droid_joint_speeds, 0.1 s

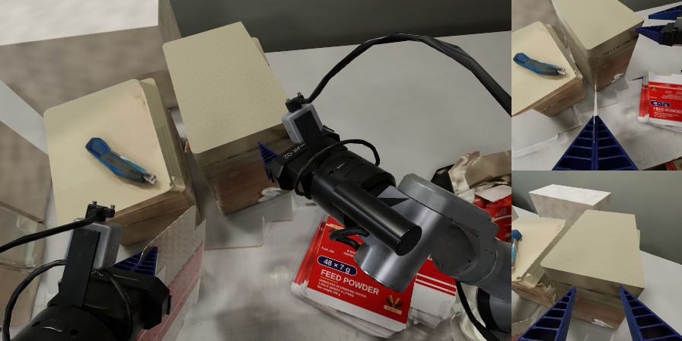R joints -82 -56 32 -107 -59 70 -52, 556 -50 397, 79 45 -41, 49 -87 0, 59. L joints -117 86 -46 -120 102 92 35, 367 145 454, 69 -21 -69, -31 -95 -2, 3. Camera 259 -11 913, 42 0 -91, -11 -99 -6

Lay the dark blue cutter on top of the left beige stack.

[0.56, -0.70, -0.40, -0.35, -0.25, -0.10, 0.02, 0.43, 0.35, -0.16, 0.18, -0.37, -0.47, -0.83, 0.27, 1.00]
